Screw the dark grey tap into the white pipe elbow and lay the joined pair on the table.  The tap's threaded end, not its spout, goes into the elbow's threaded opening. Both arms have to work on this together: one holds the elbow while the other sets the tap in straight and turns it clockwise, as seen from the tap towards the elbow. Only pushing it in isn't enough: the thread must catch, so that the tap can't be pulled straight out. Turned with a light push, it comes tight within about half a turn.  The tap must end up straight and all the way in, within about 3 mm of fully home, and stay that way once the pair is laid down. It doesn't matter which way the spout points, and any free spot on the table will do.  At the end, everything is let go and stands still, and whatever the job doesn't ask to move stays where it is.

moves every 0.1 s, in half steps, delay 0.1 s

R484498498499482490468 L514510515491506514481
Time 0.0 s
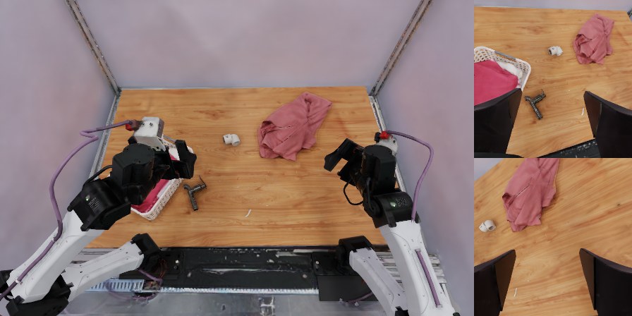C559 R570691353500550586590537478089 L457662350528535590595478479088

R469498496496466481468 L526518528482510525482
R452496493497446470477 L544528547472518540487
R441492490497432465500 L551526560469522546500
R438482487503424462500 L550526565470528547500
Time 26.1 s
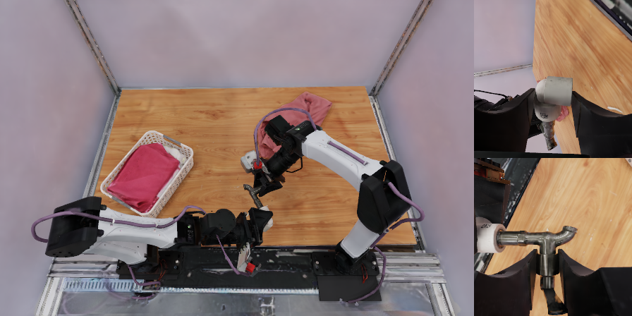C559 R512709342437566459448504586029 L520708316589544515460589478050

R505500506527498447490 L490508498482500531490
R505502506527500444490 L489510500481500532490
R505506506526500443490 L487512498481500532490
R507512507524500441490 L486518500479500536490
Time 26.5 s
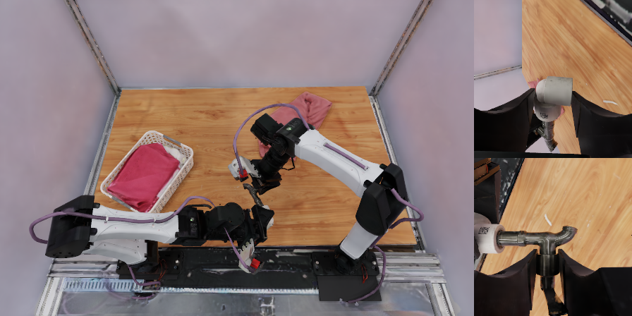C559 R513705343454583469448503585029 L520707316583555512450582473050

R505512506523500443490 L486522497479500536490
R505510506524500444490 L486520497479502536490
R506508503524500447490 L485520495479502533490
R503506503523500448490 L483518494481502532490
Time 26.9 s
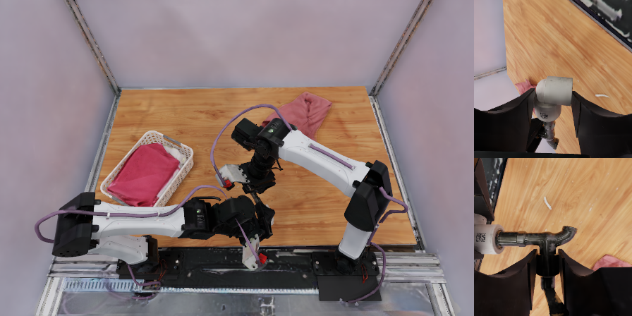C559 R513704343476595479448505585029 L520707316574566508439572467050

R504506502517500462490 L483516494485502525490
R504508502511500473490 L485516492488502519490
R506508503505500485490 L486516494490502512490
R506508503503500489490 L487514495493502510490
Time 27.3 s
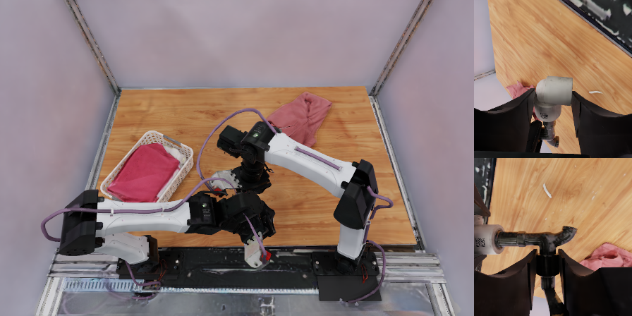C559 R513703343490599486449507586029 L520707316569572505434565464050

R503506503503498489490 L486514497493502510490
R503508503502498490490 L486514497493502510490
R501508501502498490490 L486514497494500508490
R503506500502498493490 L489514494496502507490
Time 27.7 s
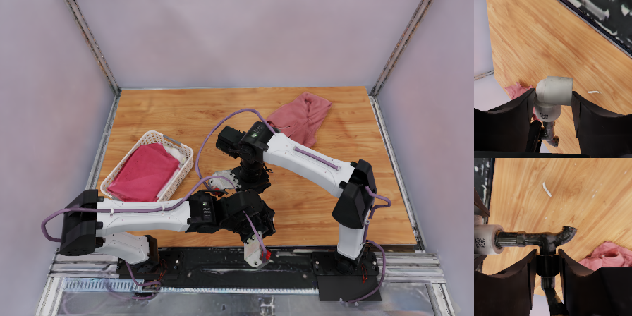C559 R513703343491599487450507586029 L519707316568573504433564463050

R506504500502498493490 L492512494497500506490
R506502500 L493512496497500506490
R507502502 L493510496
R507502502 L493510496
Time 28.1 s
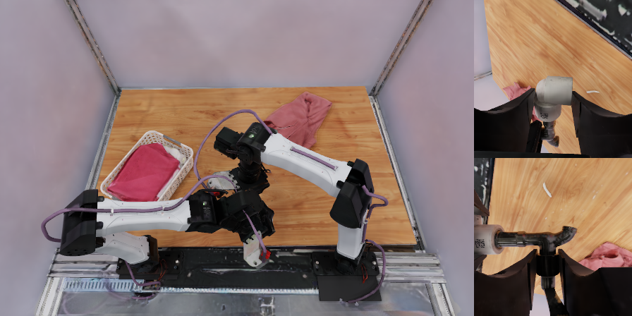C559 R512703343493599487449508586029 L519708316567574503432563463050

R507500502 L494508497
R507500502 L494508497
R507500502 L494508497
R507500502 L494508497
R507500502 L494508497
R507500502 L494508497
R507500502 L496506498
R507500502 L496506498
R507500502 L496506498
R507500502 L496506498
R506500500 L496506498
R506500500 L496504498
R506500500 L496506498
R503500509500500500490 L496504498
R498500516499500501490 L496504498
R494500520 L496504498
R492500518 L496506498
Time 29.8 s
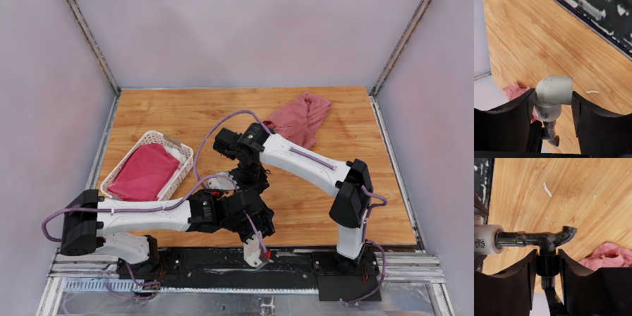C559 R512704343494599487449509586029 L519708316567574503432563462050

R491500522500498506490 L496504498
R488498528500498508490 L497504497
R486498532500498511490 L499504499
R483498535500498511490 L499504499
